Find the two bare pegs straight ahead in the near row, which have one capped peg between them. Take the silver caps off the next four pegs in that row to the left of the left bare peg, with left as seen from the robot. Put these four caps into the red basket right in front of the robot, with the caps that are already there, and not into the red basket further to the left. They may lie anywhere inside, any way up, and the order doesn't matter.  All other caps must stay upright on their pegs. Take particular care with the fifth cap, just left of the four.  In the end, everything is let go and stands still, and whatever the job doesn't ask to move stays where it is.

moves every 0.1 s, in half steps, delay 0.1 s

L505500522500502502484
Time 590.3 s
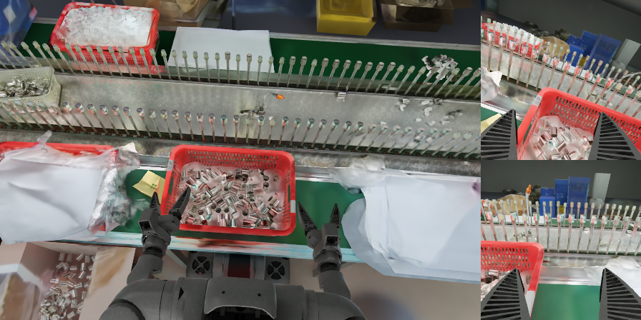C564 R573761340504540592600497497119e543713180 L445759348507538592595470505118e448717188

L511500545500502506484
L514498565501502510476e443584559
L518496573503504510486e436588574
L524494573502506508494
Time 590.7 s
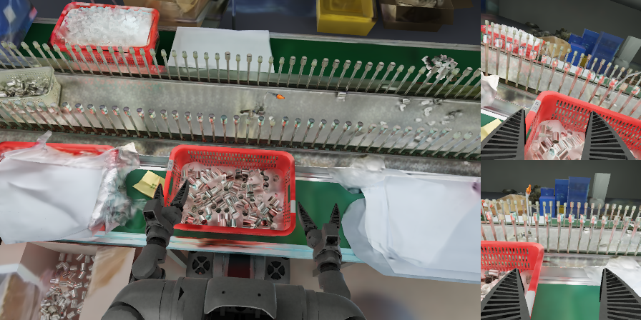C564 R573761340504540592600497497119e543713180 L447760359506539592597475504085e443729197

L522494573502504508486
L519494575503504510486
L517496575503504510493e470564596
L517494575503504510485e472556598
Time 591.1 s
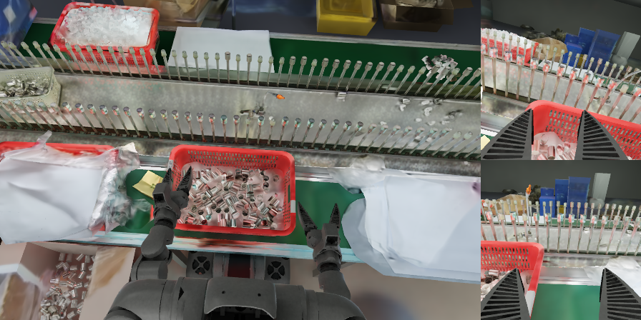C564 R573761340504540592600497497119e543713180 L450760373506538592598481502070e437743214

L521494577502504508485
L519494577500504508493
L515496575501504510486
L515494577503502510486
